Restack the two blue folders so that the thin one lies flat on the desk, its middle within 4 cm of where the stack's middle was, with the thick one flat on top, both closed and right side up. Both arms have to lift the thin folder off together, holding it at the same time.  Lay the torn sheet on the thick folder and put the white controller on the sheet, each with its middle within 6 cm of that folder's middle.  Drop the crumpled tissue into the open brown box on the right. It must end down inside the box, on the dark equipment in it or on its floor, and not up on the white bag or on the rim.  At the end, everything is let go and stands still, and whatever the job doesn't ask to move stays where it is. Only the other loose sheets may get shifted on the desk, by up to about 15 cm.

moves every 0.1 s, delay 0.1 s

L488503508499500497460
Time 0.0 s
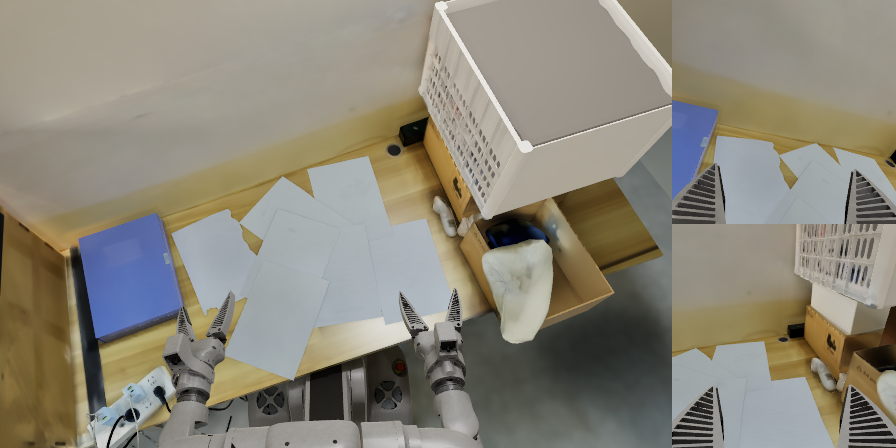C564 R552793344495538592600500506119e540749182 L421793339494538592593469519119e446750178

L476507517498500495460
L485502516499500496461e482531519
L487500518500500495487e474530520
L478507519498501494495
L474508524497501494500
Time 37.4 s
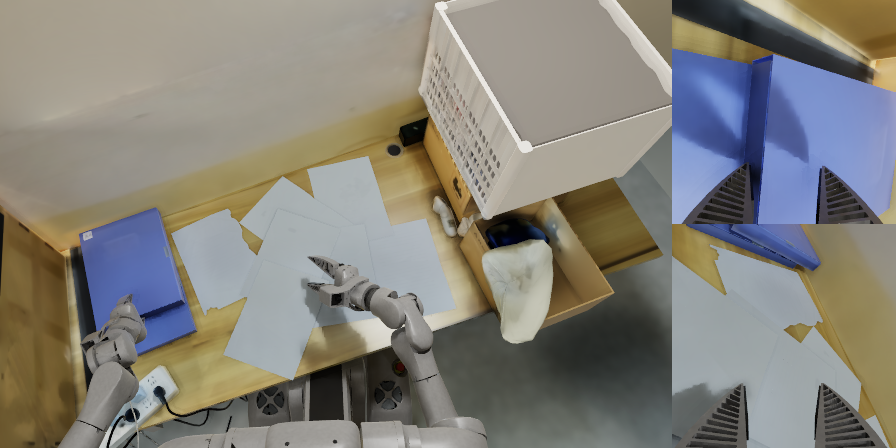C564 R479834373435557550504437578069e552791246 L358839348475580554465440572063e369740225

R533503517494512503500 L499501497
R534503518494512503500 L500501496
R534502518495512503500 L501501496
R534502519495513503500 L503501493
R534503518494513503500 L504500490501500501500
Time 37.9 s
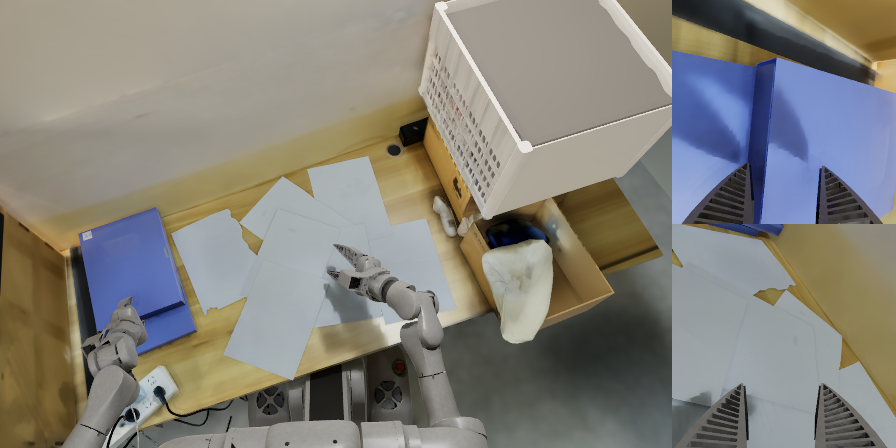C564 R497835383444559557525446580069e549792249 L358840346475580555465440572063e369740223

R534502518494512503500 L504500489
R534502518494513503500 L503501485
R535502518494513503500 L503500482
R533503516495512503500e502500512 L504501481
R535503515495513502500e503500511 L505501480500501501500
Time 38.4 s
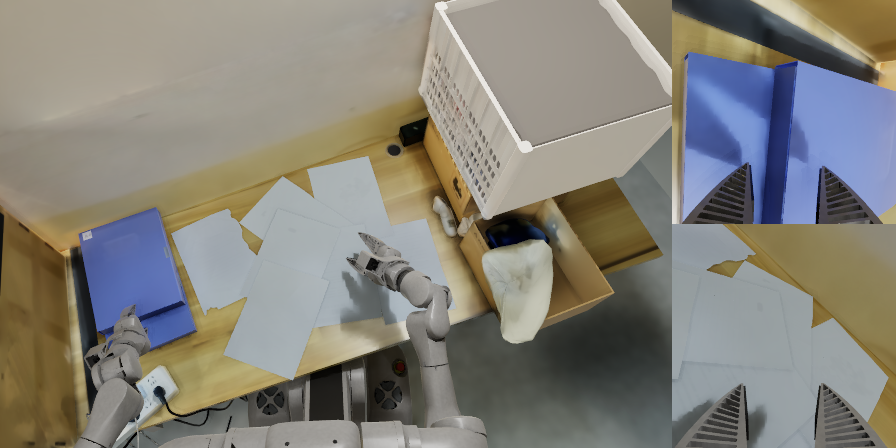C564 R512835392453563562544456578069e547792254 L361841340475579556466439571063e371740217

R538503515494515502500 L505501480
R534501514495513501500 L507502481e508501482
R532501512496513502500 L507502481e508501481
R536503512495515502500 L508502480
R531503510495513501500e501499512 L506501483
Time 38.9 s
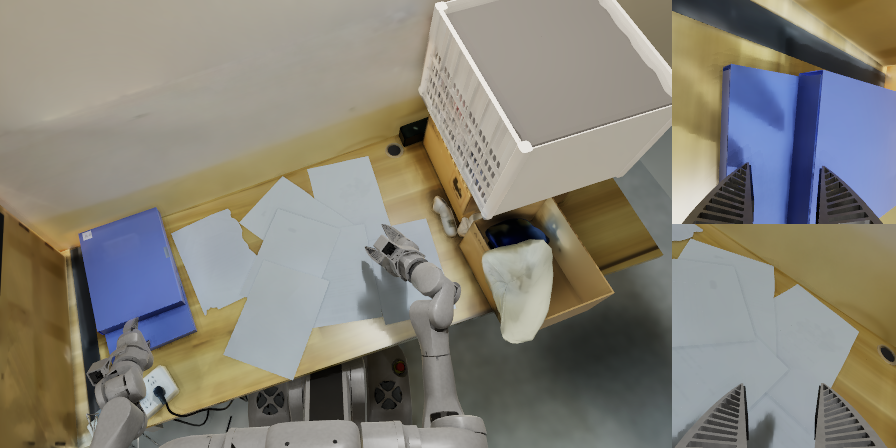C564 R527836399465567566562464569069e546791259 L364841331474579556467439572063e374739210

R531501509496513501500e503499513 L503500491
R536502509495515501500 L501499498
R529502507496512500500 L500498501
R530501508496513500500 L500498501
R535503508495516501500 L500498501
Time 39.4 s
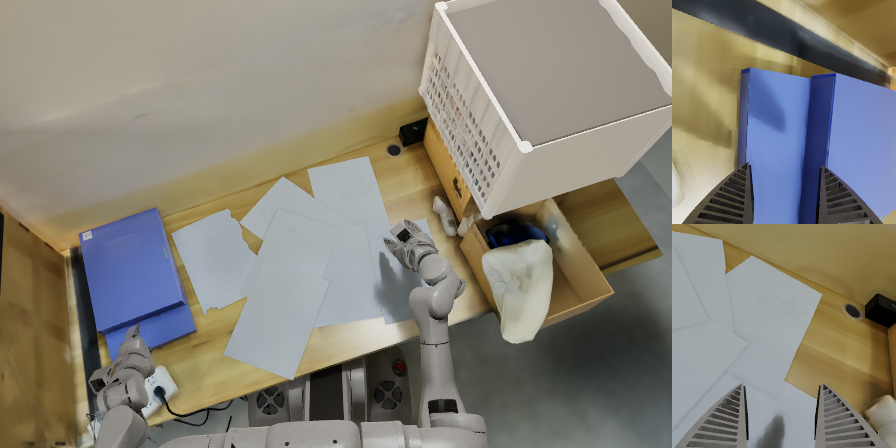C564 R542837404479571567577469556069e545790266 L366842328475579556467439572063e375738207

R527501507496513501500 L500498501
R527500507497512501500
R529502506496513500500e500496518
R530502506496513500500
R518500504498507500500
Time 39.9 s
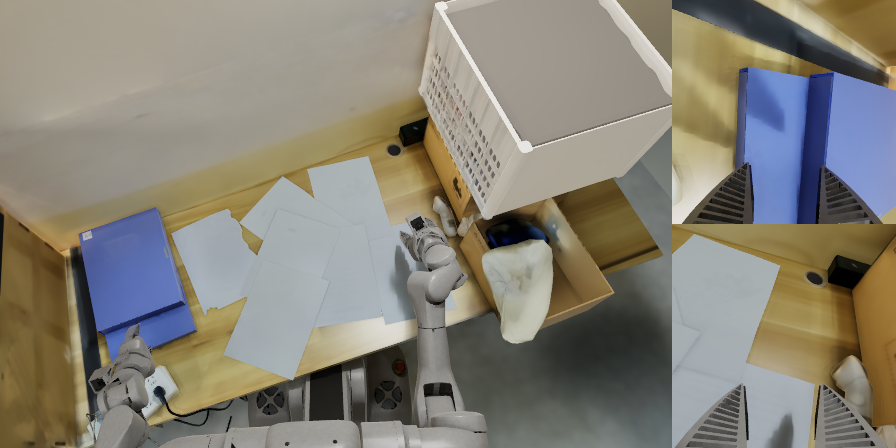C564 R555838407493576565588474540069e542789274 L366842328474579556467439572063e375738207

R515500503499506500500
R517502502498507500500
R517502502498507500500
R515501502498506500500e489495511
R513501501498505500500e488495510
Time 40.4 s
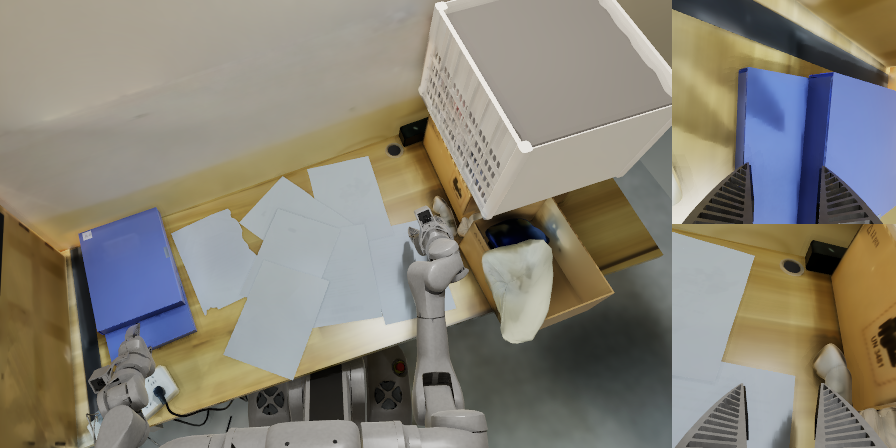C564 R561838409499577563591475533069e542787279 L366841328474579556467439572063e375738206

R504501502499503501500
R506501502499503500500
R509501501499503500500
R510501500499504500500
R509502499499504500500e490496506
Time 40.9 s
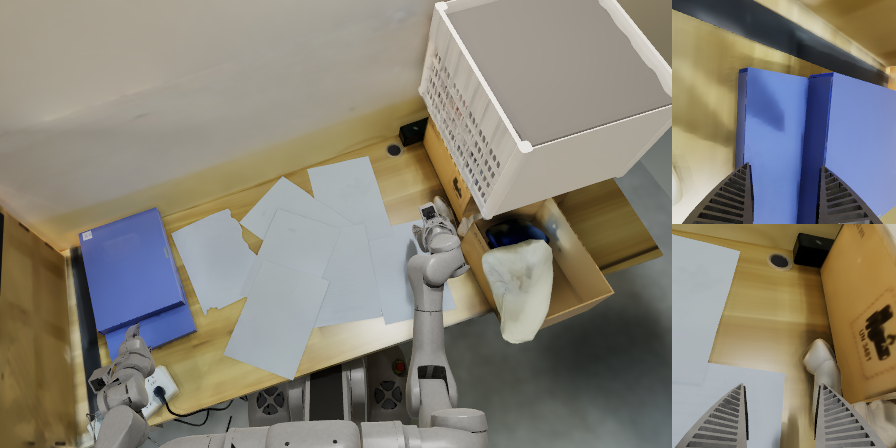C564 R565837411502579562593476527069e538785283 L366841328474579556467439572063e375738206

R506502499e490497504
hold
hold
R503501499
R502501499
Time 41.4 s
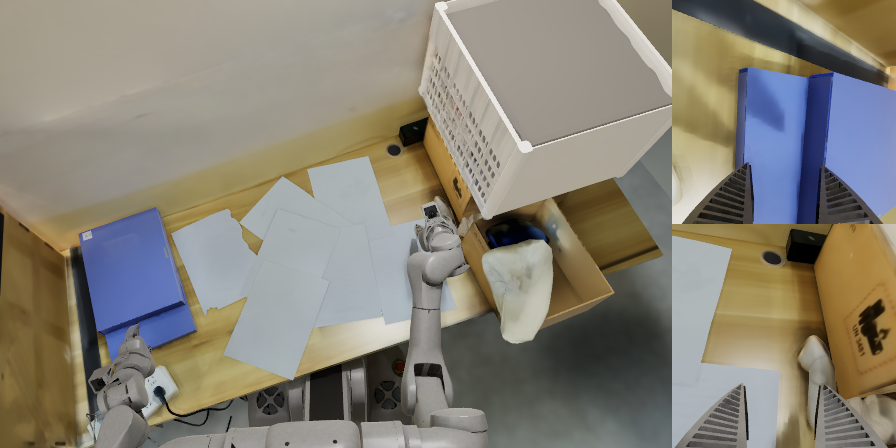C564 R566838411504579561594476525069e536784284 L366841328474579556467439572063e375738206

R502501499
hold
hold
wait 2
R500500500500500500494 L500500500500500500537
R500500500500500500494 L500500500500500500537
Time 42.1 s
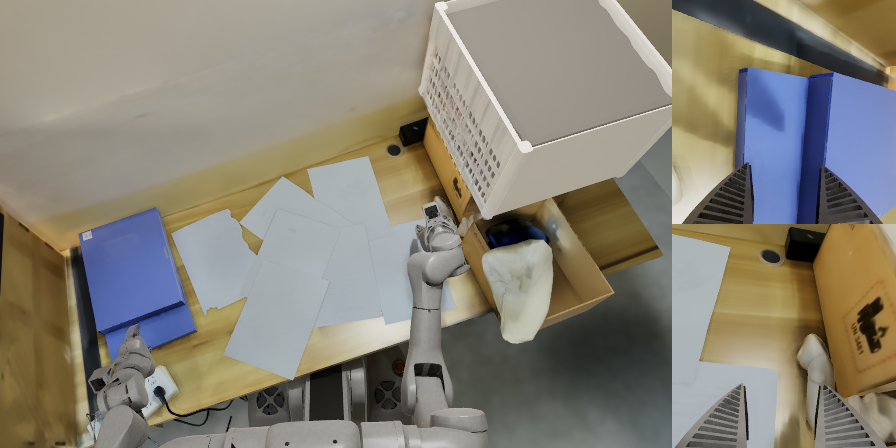C564 R567838410504579561594476525069e536784284 L366841328474579556467439572063e375738206

R500500500500500500488 L500500500500500500522
R500500500500500500488
R500500500500500500492
hold
hold
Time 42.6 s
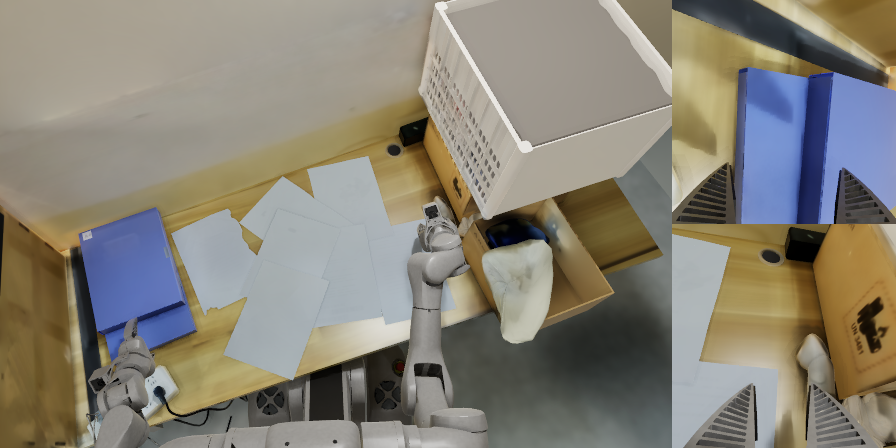C564 R567838410504579561594476525050e536784284 L366841328474579556467439572099e375738207

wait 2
L504508505
L508516511
L500510517
L490500522
L487499525
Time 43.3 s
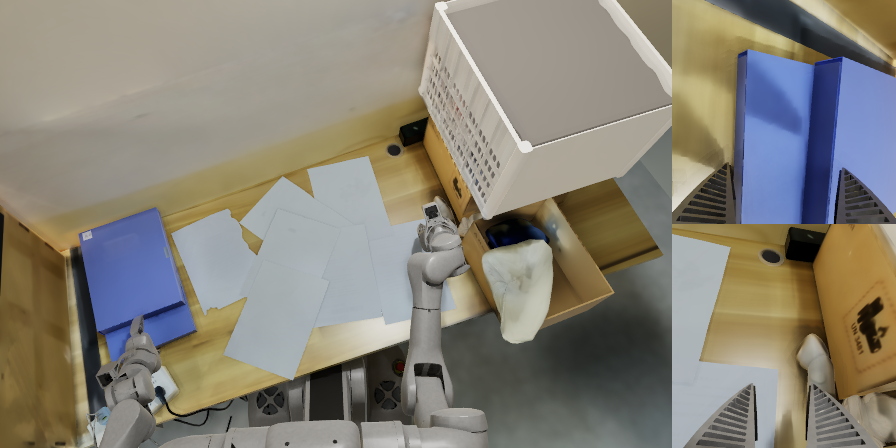C564 R567838410504579561594476525050e536784284 L367845332475579556467439572099e374741212

Re493498502 L488501528
Re492498502 L488500531
R496500501 L488499532e497510521
L488499532e498510521
L487498533
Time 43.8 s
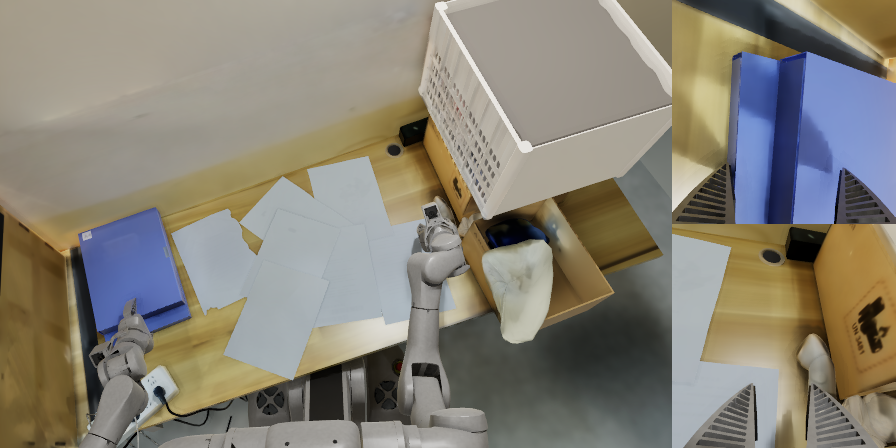C564 R567838410504579561594476525050e534784284 L360846344474579555467439572100e372745221

L493494518
L501491502
L507491490503505499500
L508491483505509498500
L514493473506514497500
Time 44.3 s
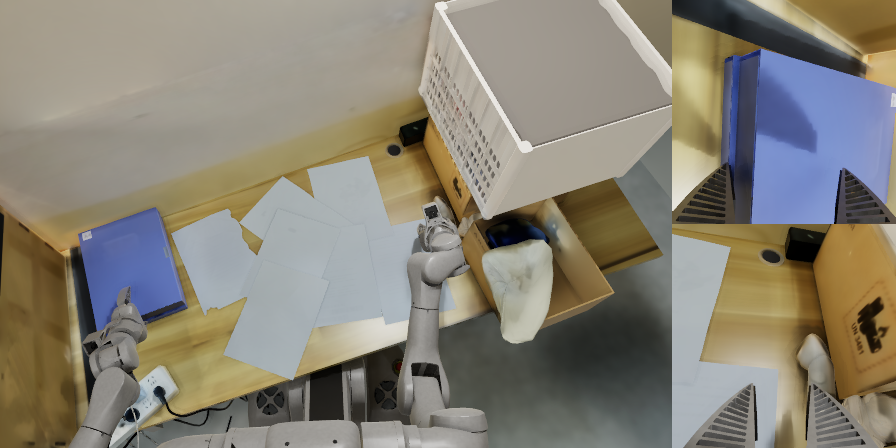C564 R567838410504579561594476525050e534784284 L357840350476576560471435570100e372744220

L518493468507517496500
L520493465507518496500
L517492464507517497500
L516490465507517497500
L515489466507517497500
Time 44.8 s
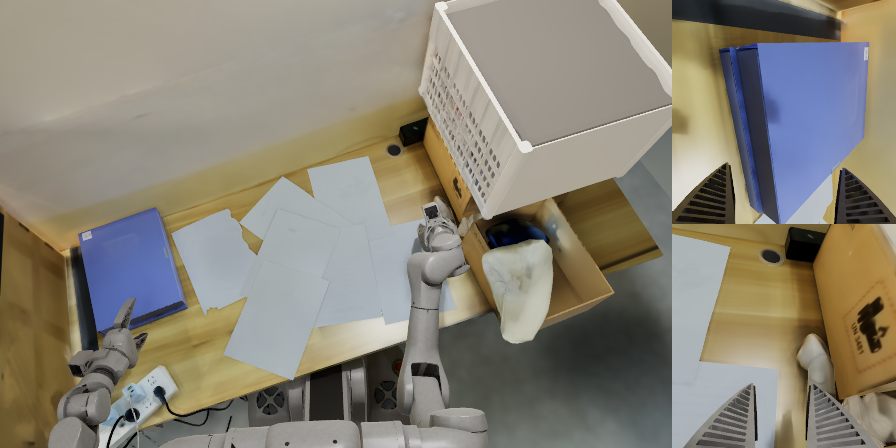C564 R567838410504579561594476525050e534783285 L365832338498566575489425565100e377732201

R506501504497501499500 L516490470508516500500e508488484
R511502508495501499500 L518490474509515503500e508494486
R516502513493502498500 L521494485508511509500
R520502515492503498500e505479537 L522498493508507514500
R519502517492503498500e503476538 L523500504508502516500
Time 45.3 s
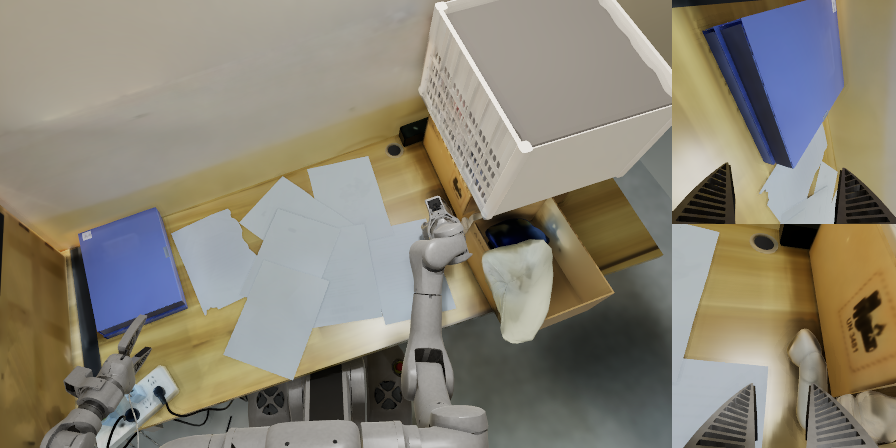C564 R572840413507584554594476525050e536780293 L375827328513556582513417554100e382728193

R515503518493502499500 L519502509507498517500
R513507517495502499500 L518500513508497517500
R513509515497502499500 L516500514508497517500
R506512513 L516500515507497518500
R503513511 L516500515507497518500
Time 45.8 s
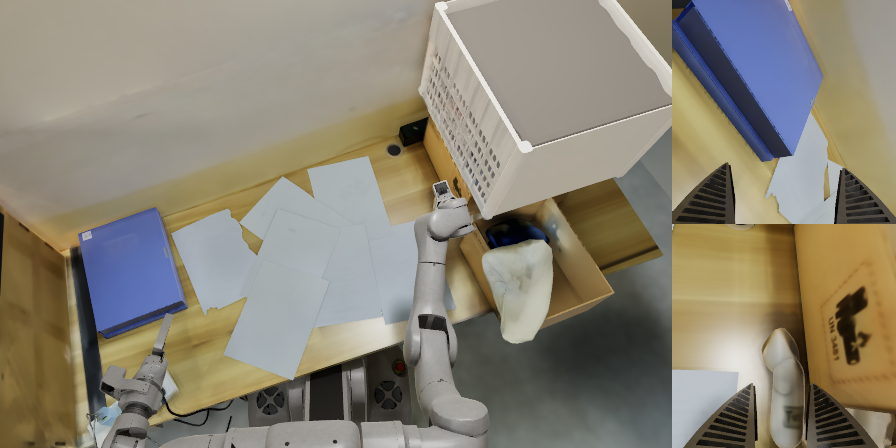C564 R579845420511588545594476523050e537769308 L386831331496549587539421547100e392738187

R501515510 L515500515508497518500e529538499
R500516510 L515501514508496518500e532540502
R499511507 L514503513507496517500
R499506505 L514503513507497517500
R499503503 L514504513507497518500
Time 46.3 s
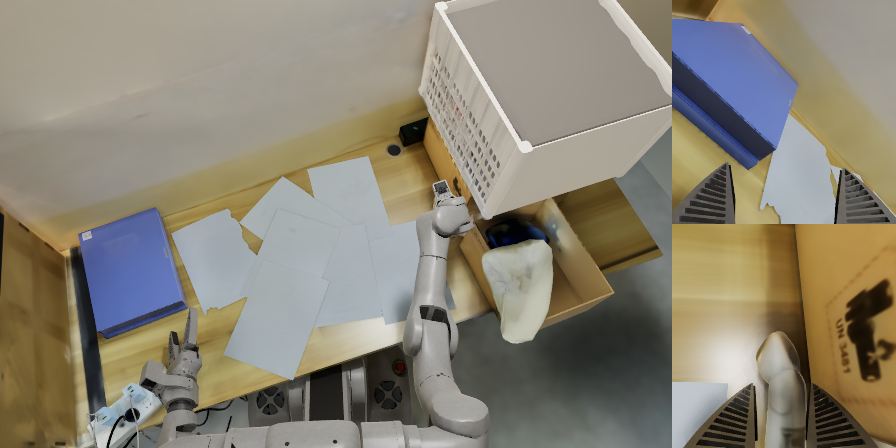C564 R580851424511589545594476524050e537765312 L396832338479536591563434540100e405756189

R499501502 L514505512507497517500
L508503508505497510500
L506503507503498509500
L508503507501499511500
L509505507501499510500
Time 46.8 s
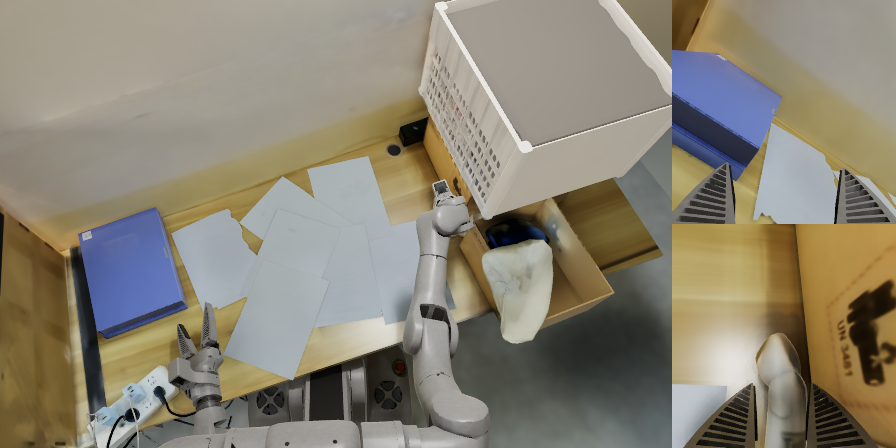C564 R580852425511588545594476524050e537765312 L401834342470524592576447538100e415768194

L505503505501499506500
L503504504498499507500
L503504504496500509500
L505506504495501508500
L505506503495501506500
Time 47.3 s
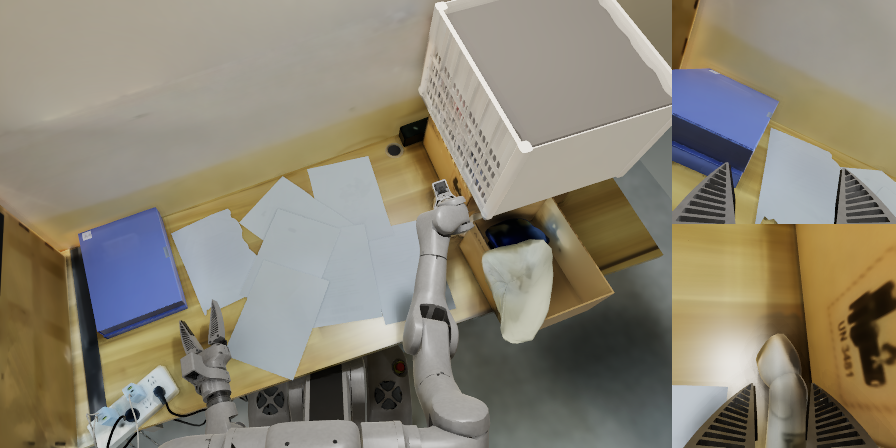C564 R580852425511588545594476524050e537765312 L403835344465521591584463541100e419772198

L503505504493501507500
L502505505491502509500
L501505504491502508500e500499498
L501503502494501504500e502499498
L501502500
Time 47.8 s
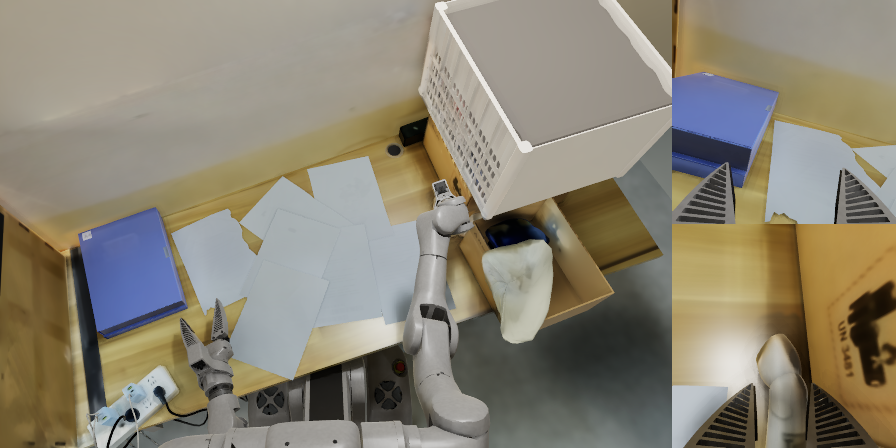C564 R580852425511588545594476524050e537765312 L404837346464528589588479543100e418772198

hold
L501502499
L501502499
hold
R500500500500500500495 L501503501496501500495
R500500500500500500495 L500505503492502501495
R500500500500500500490 L498506505489502501490
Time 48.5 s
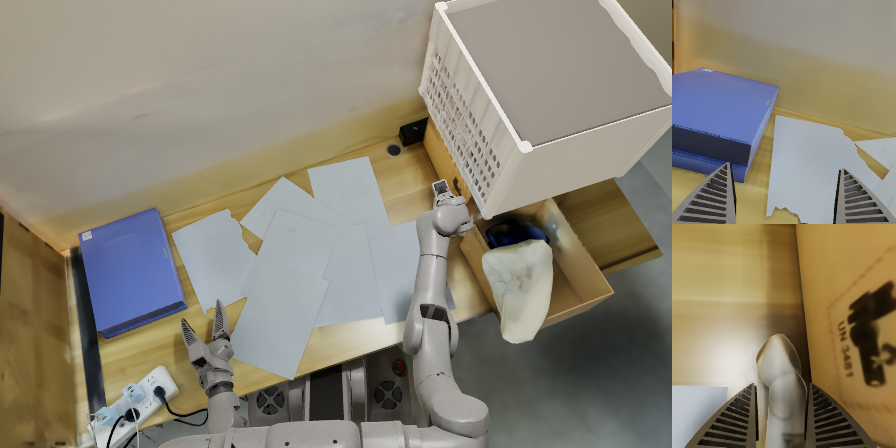C564 R580852425511588545594476524047e537765312 L404839346464533588589482543096e418772198

R500500500500500500490 L498507505486503500490
R499491497500500500490 L499507506485504500490
R498482494500500500490 L500505508486504501490
R492475492501500499495 L501506508487504501490
R485473491501499500495 L500505509487504500490
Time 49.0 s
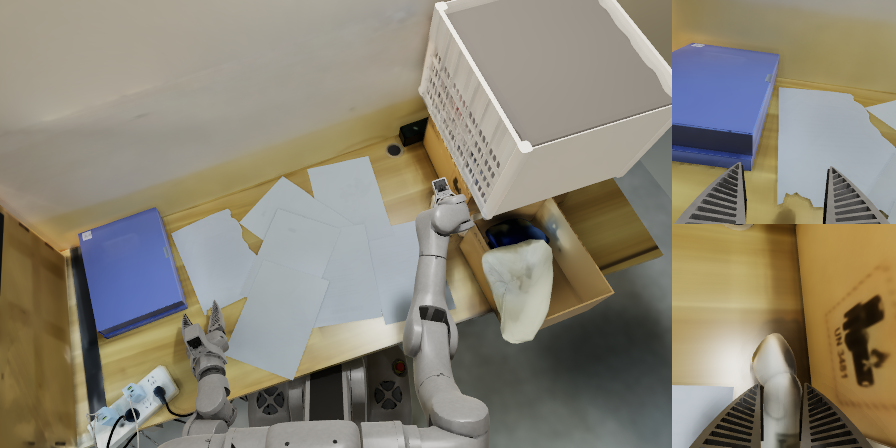C564 R578847424510588546594476524038e537766311 L402843348468553578591493541076e411771201

R487483493501499500495 L500502507492502500490
R482493497502499500505 L501502508495501500490
R472498500503498500500 L501509507494501500490
R462498502504497501500 L499510509494502500490
R462498502504497501500e477504487 L499510509497501500494
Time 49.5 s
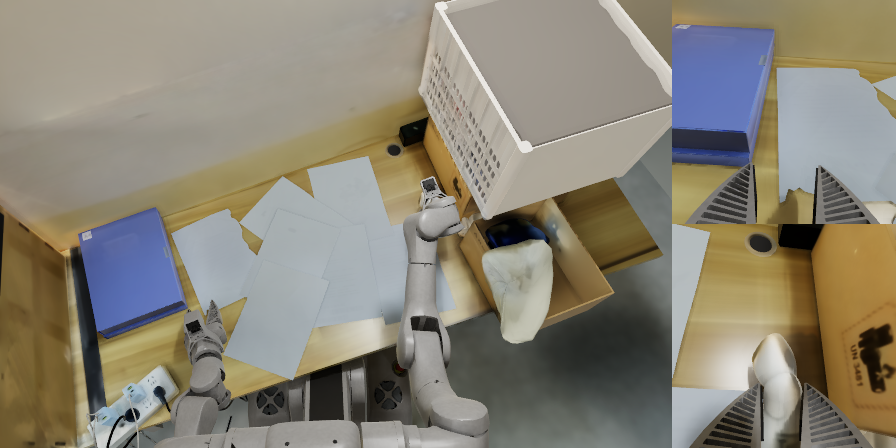C564 R567840423508586550594476526038e533770305 L402847350470564571592500539054e409775208

R461498501504497501500 L499511508
R461497502504497501500 L499513508
R462497502504497501500 L497510509
R461497503504496501500 L498508508
R460498503504496502500 L499507508
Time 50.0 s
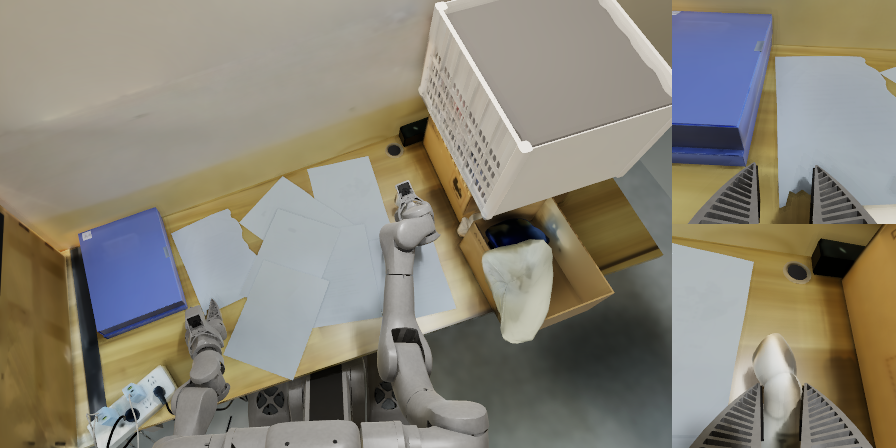C564 R551839423504583555593476528038e524772299 L401853353471566569592500539051e408778212

R460498502504497501500 L499504506
R460498501503497501500e492505488 L500502503
R458499501503496501500e495505489 L501503501
R469501498 L501503501
R466502497501498500500 L501503500
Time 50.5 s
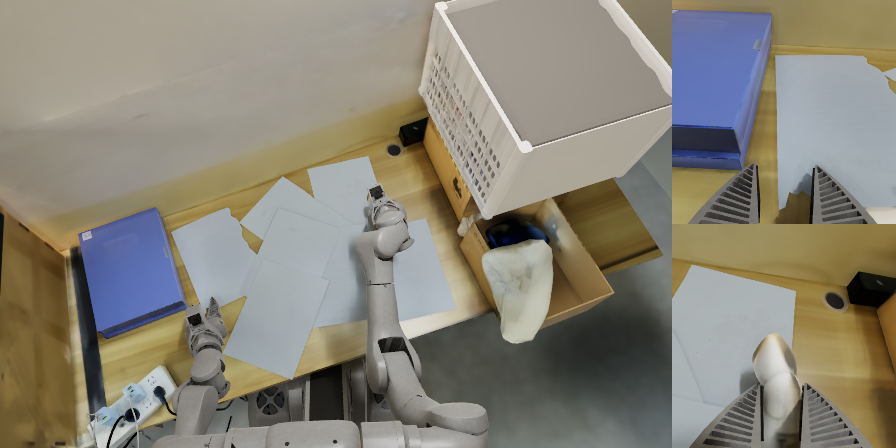C564 R530837425499579561591476533038e518773293 L400854355471565570592500539051e408779214

R459502497500497501500 L501502500
R460504495e493499495 L501502500
R459503495499497500500e494498497 L501502500
R468505494498498499500 L501502499
R466504494498498499500 L501502499
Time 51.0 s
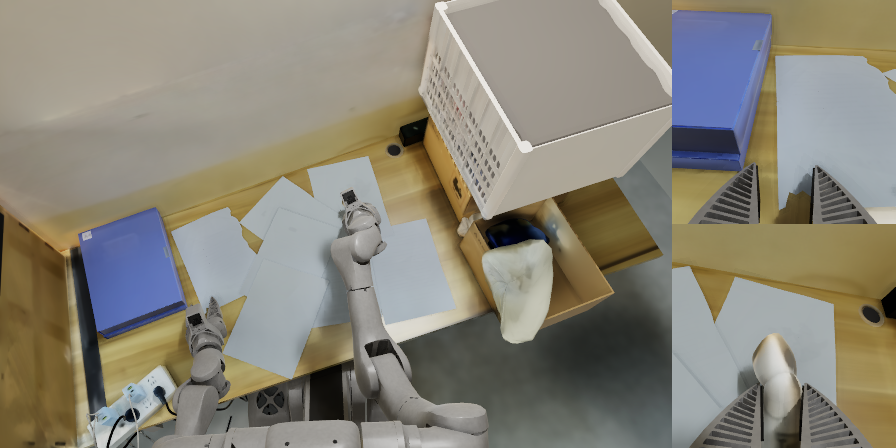C564 R511839422495579561590477537038e512771290 L400854355470565570592500539051e408779214

R461503494497498499500 L501502500
R461504494497499499500 L501502500
R461502494498498499500e491490504 L501502499
R461503493497498499500e495492505 L501502499
R468504494497499498500 L501502500
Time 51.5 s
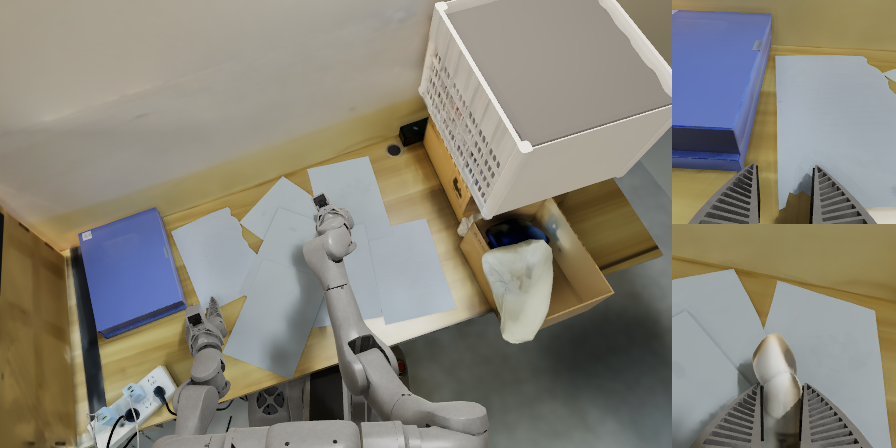C564 R494841419495582557589478540038e506766291 L400854355470565570592500539051e408779214

R483501498 L501502500
R484503499 L501502499
R483507499499499499500 L501502499
R483508499 L501502500
R487504501 L501502500
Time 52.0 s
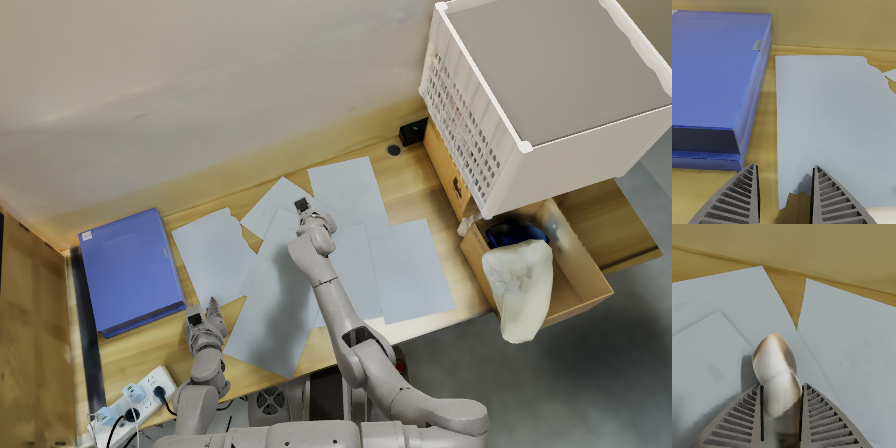C564 R481845416495584554588478542038e505763294 L400854355470565570592500539051e408779214

R490504502 L501502499
R493505502 L501502499
R495504502 L501502500
R495503502 L501502500
R495503502 L501502499
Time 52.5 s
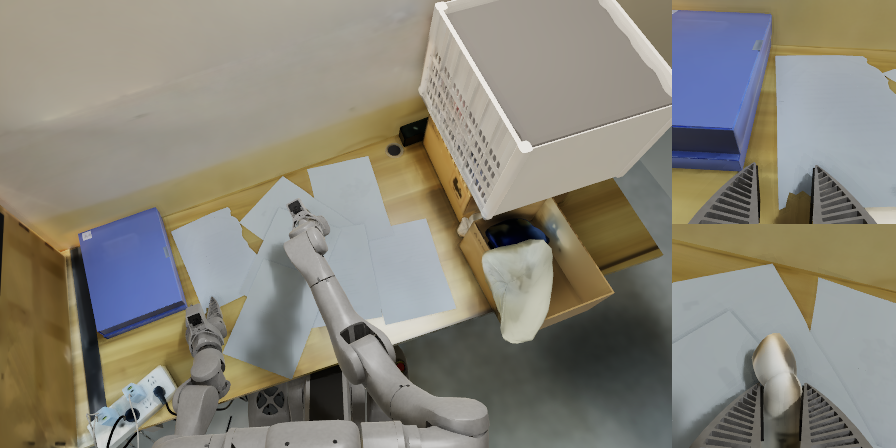C564 R478848416495584554588477542038e505761295 L400854355470565570592500539051e408779214

R496503502 L501502499
R496503501e505501505 L501502500
R495503501e506501505 L501502500
R502502501 L501502499
R503501501 L501502499
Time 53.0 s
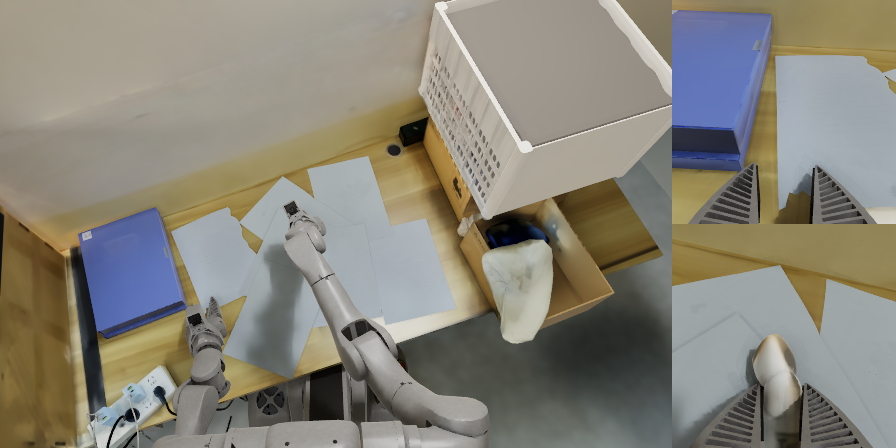C564 R475850416495584554588478543038e506761297 L400854355470565570592500539051e408779214

L501502499
L501502500
L501502500
L501502499
L501502499
L501502499
R501500500500500500540 L501502499499501499495
R501500500500500500540 L501502500499501499495
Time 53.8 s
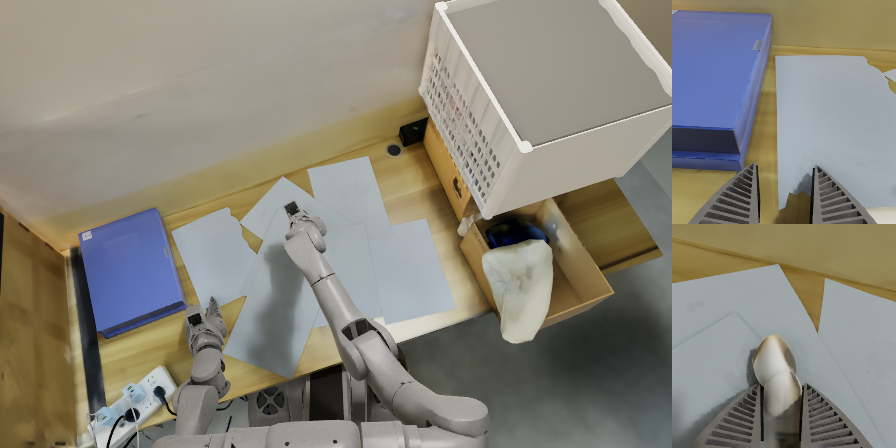C564 R475850416495584554588477543044e506761297 L400854355471565570592500539050e408779214

R500500500500500500540 L500502499499500500490
R500499500500500500540 L500503499500500500490
R500500500500500500539 L500503498500500500490
R500500500500500500523 L500503498499500500490
R500500500500500500508 L499502498499500500490
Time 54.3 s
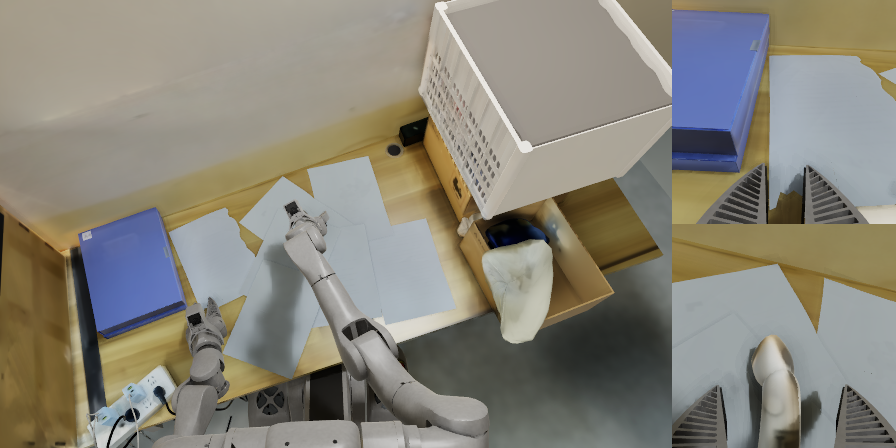C564 R476850416495584554588477543115e506761297 L400854355472565570593499538032e408778214

L499502498499500500490
L501502499499500500490
L502503499500500500490
L503503499500500499491
L504503499500500499493
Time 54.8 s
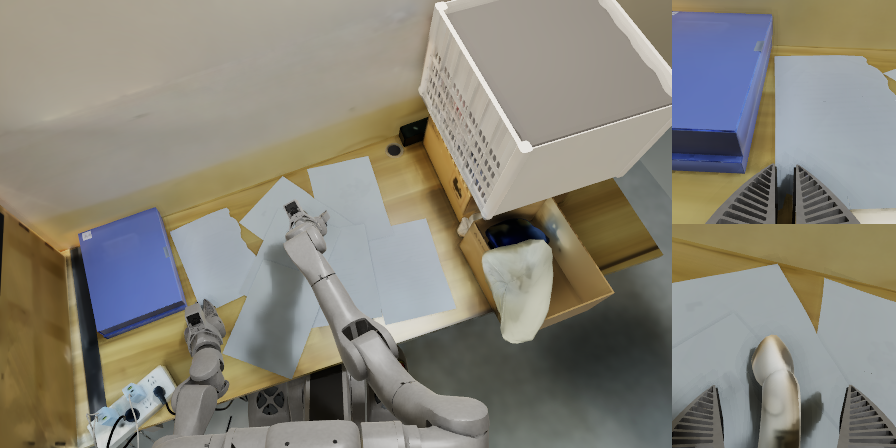C564 R476850416495584554588477543119e506761297 L399854355470565570592501539014e408779214

L504502499499500499494
L503502499499500499495
L503502499500500499495
L502501499500500499495
R500488496 L504492501500500499505
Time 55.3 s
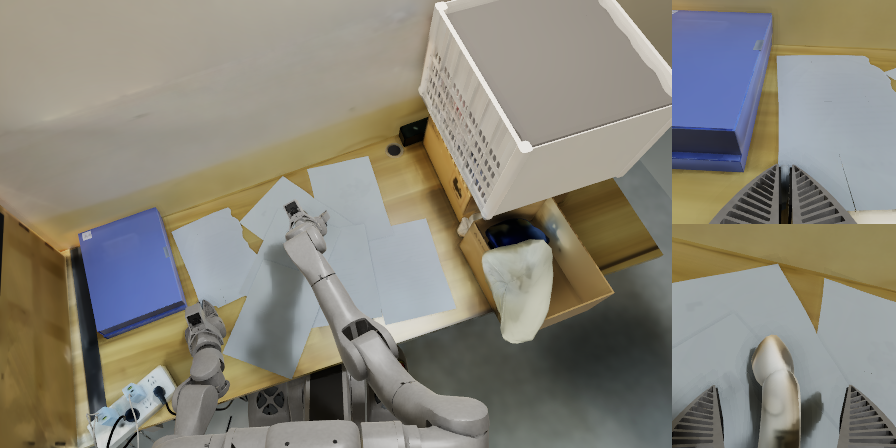C564 R476850416495584554588477543119e506762296 L399855355470565570592501539008e408779214

R500476492 L506483504
R512470491501502501500 L502467511502502500500
R524469492503504503500 L498455518504503501500
R534482497505506503500 L494456517504503502500
R534496499506506504500 L492463514504503502500
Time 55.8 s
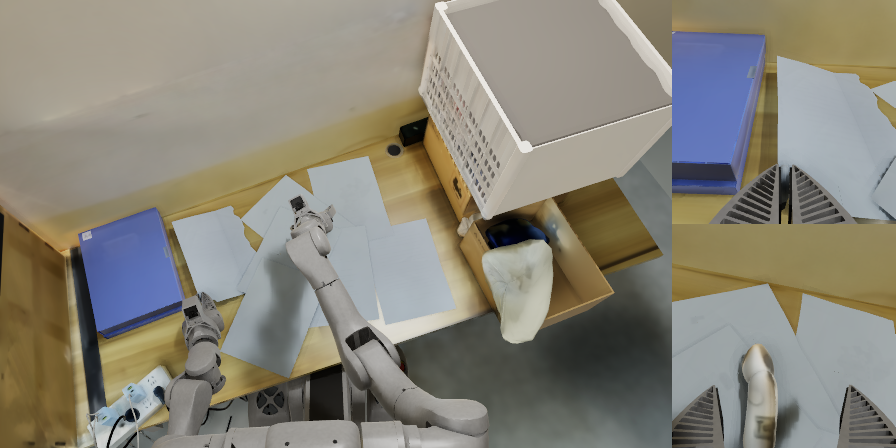C564 R481836415495581558589477539119e508767292 L401843359473564572593500536008e406778215

R539503503506506504500 L490467512503503501500
R528503503504504503500 L494477509
R527502503504504503500 L485485502
R532499505506505504500 L474490495
R538500505507506504500 L468491491500501501500
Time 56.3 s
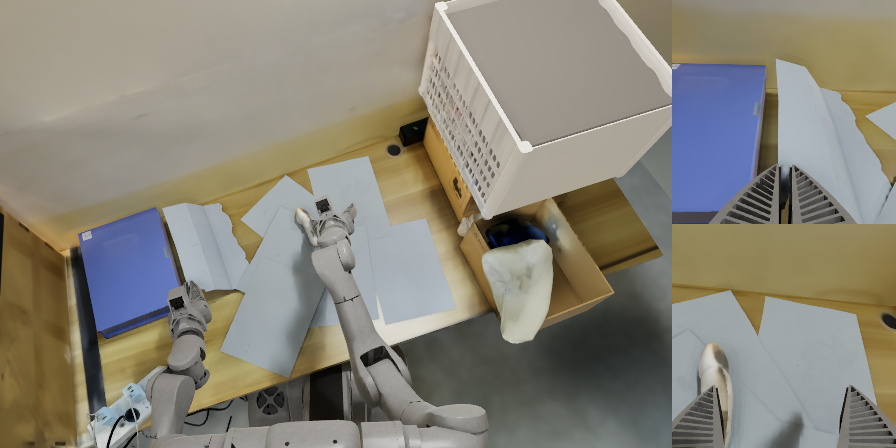C564 R494835417495576565593480530119e513775286 L396832362474562574594499533008e403777216

R524502502504504503500 L481495493
R525502502504505503500 L480497492499502500500
R531500504505506504500e513511489 L474497490
R538501504506507504500e515512488 L466499487498501500500e494488488
R529501503504505502500 L479501491e498494492
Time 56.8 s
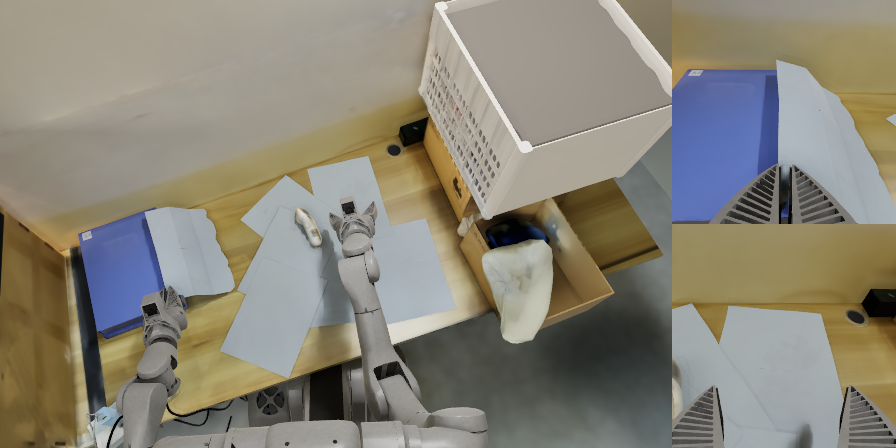C564 R511834421497569573597485518119e518780279 L381829357476562574595500531008e398770210

R527502501504506502500 L478501491
R532501502505509502500 L471499489
R537502501505510503500 L465498487499500500500
R521502500503506503500e506505494 L478499492
R523502500503508502500e506504495 L477500492499501500500
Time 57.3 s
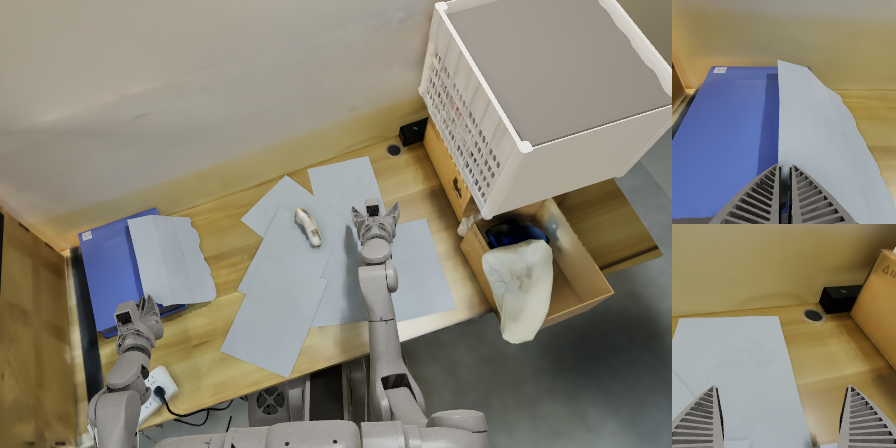C564 R526835423504563578599488504119e520782276 L368829351477564573595500530008e395765205

R534502500504511500500 L471500490
R537504499504512501500 L465500489499500500500
R533508497502513502500 L467503490
R534508496502515502500 L467505491
R525506497502512502500e503501501 L472504493
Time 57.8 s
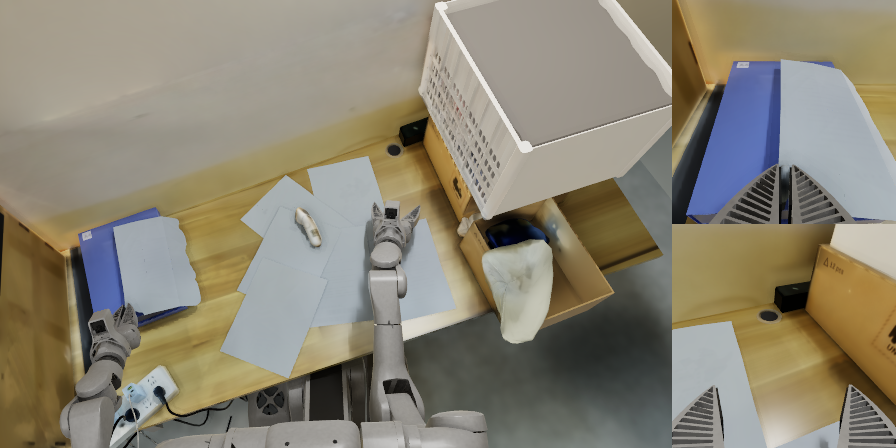C564 R544836423520559579598489484119e520782274 L355831345479566572596499529008e391759203

R524506498502512502500e507502503 L472505494
R537506497502515500500 L470507495
R529504498502512500500 L474506496
R523504499502511501500 L475505496
R527504498501513501500e507500510 L474505497
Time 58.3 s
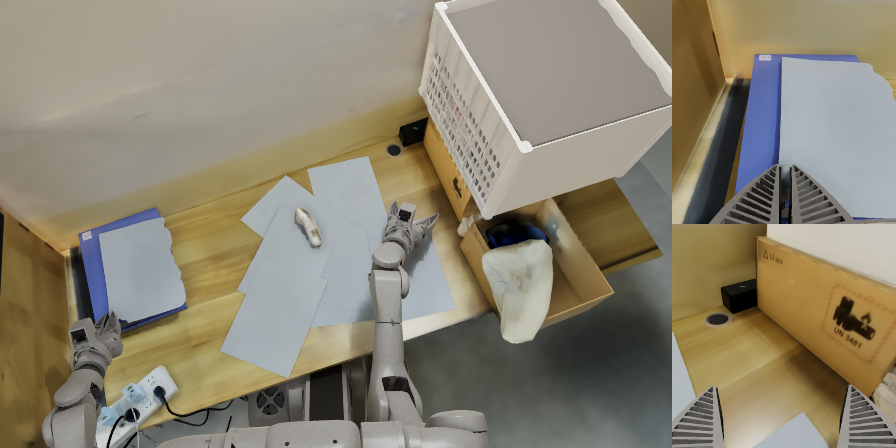C564 R558838422536557574592492462119e519781276 L343836341479566572596499529008e388756202

R525504499501512502500e511502510 L474505497
R519500501501507500500 L484501499
R515500500501506500500 L491498501
R514502499501506500500e508502504 L495497502
R513502500501506501500e511503504 L496496502
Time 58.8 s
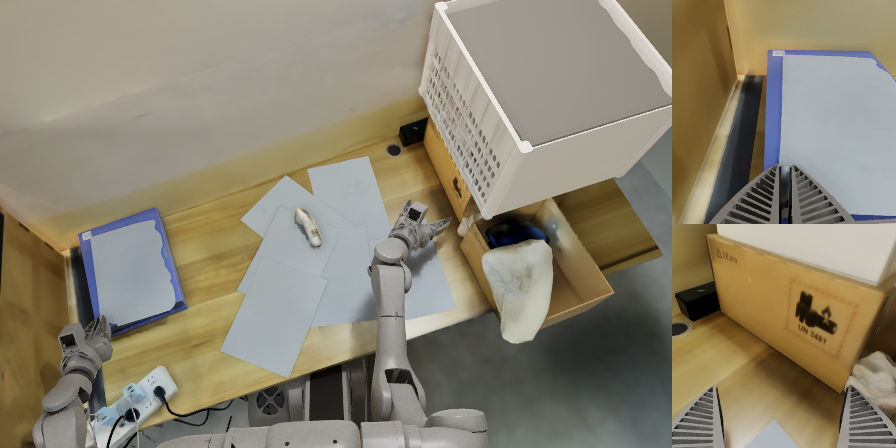C564 R567840422546556569585494448119e521781280 L337838339479566572596499529008e386754203

R514501500501505500500 L496496502
R511500501501504500500 L496496502
R508501500501503500500 L497497502
R507501499501503500500 L498498501
R507501499501503501500
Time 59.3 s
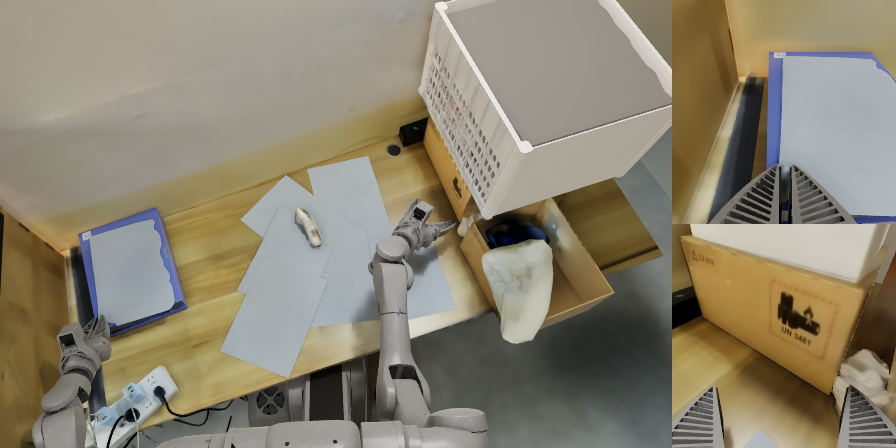C564 R572841422551555566581495442119e523781282 L336838339478566572596499529008e386754203

R507501499500503501500e507501503
R506501500500503500500e507501504
R506500501
R502500501
hold
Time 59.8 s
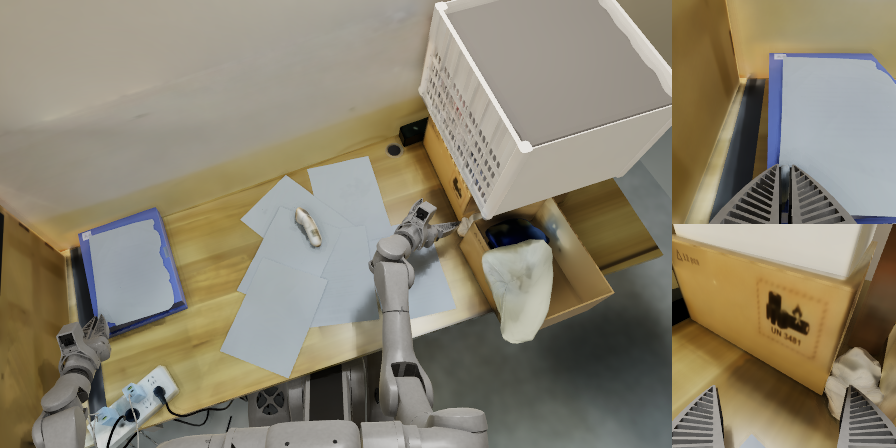C564 R575841421553555564579495439119e525781283 L336837340478565572596500529008e386754203

hold
hold
R508501504 L500500500499501500540
R516502507 L500500500499501500540
R526503511 L508489500500500500539
R530503513 L514478500500500500518
